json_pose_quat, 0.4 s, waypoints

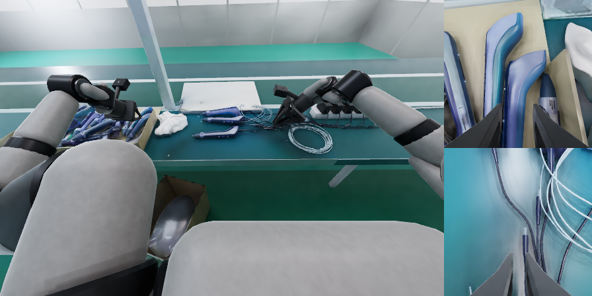R 537 -139 44, 8 61 -79, 99 -14 -1, 11. L 569 418 60, 64 -5 -77, -8 -100 0, 27. Base. Camera 65 59 402, 69 2 -72, 1 -100 -2
{"right": {"position": [0.537, -0.139, 0.044], "rotation": [0.216, -0.718, -0.617, -0.240], "gripper": 0.011}, "left": {"position": [0.569, 0.418, 0.060], "rotation": [0.014, 0.939, -0.039, 0.340], "gripper": 0.027}, "base": [0.000, 0.000, 0.000]}

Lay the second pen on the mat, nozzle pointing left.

{"right": {"position": [0.541, -0.137, 0.038]}, "left": {"position": [0.576, 0.418, 0.052], "rotation": [0.014, 0.939, -0.040, 0.340]}, "base": [-0.001, 0.000, 0.000]}
